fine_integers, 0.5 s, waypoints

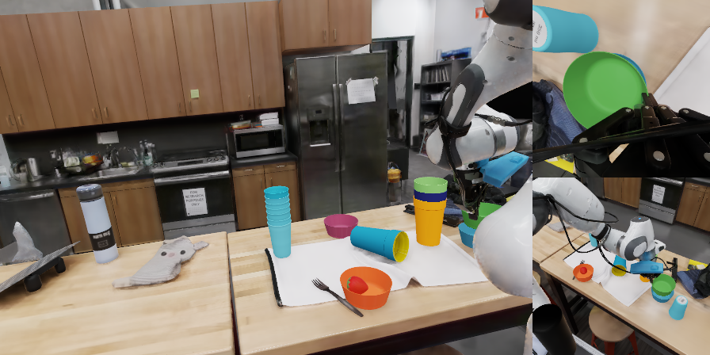R 425 -312 113, 5 -25 -97, -24 94 -26, 3. Camera -207 435 494, 94 -23 -25, -27 -96 -10
42450,-31198,11324,-3797,30698,-4029,338

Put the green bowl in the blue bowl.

43239,-31712,11193,-4029,30615,-3838,0
